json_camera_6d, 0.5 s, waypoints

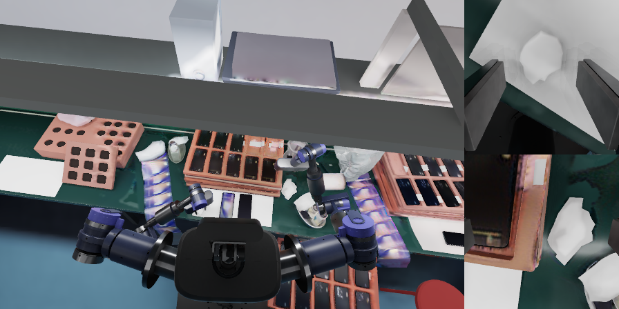R 290 82 1325, -2 25 97, 100 3 1, 88. L -177 314 1380, -3 52 85, 89 -38 26, 45. Camera 1371, 3 -53 -85
{"right": {"position": [0.290, 0.082, 1.325], "rotation": [0.028, -0.969, 0.247, 0.999, 0.031, 0.011], "gripper": 0.088}, "left": {"position": [-0.177, 0.314, 1.380], "rotation": [-0.463, -0.762, 0.453, 0.886, -0.382, 0.262], "gripper": 0.045}}

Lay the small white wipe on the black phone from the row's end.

{"right": {"position": [0.290, 0.082, 1.325], "rotation": [0.028, -0.969, 0.246, 0.999, 0.031, 0.011], "gripper": 0.087}, "left": {"position": [-0.178, 0.317, 1.385], "rotation": [-0.470, -0.754, 0.459, 0.882, -0.389, 0.265], "gripper": 0.037}}
